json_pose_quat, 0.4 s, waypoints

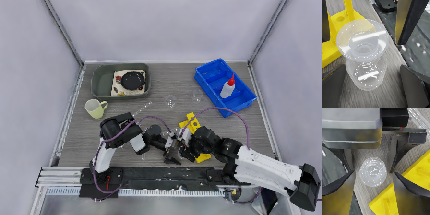R 109 -94 95, 26 70 -67, 94 -34 1, 55. L 103 -88 19, -35 -92 -17, -94 35 3, 80. Camera -171 -10 951, 51 3 -86, 1 -100 -2
{"right": {"position": [0.109, -0.094, 0.095], "rotation": [0.231, -0.748, -0.525, -0.333], "gripper": 0.055}, "left": {"position": [0.103, -0.088, 0.019], "rotation": [0.534, 0.443, -0.624, 0.359], "gripper": 0.080}}

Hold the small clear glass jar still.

{"right": {"position": [0.109, -0.092, 0.092], "rotation": [0.231, -0.748, -0.525, -0.334]}, "left": {"position": [0.107, -0.098, 0.024], "rotation": [0.534, 0.444, -0.616, 0.372]}}
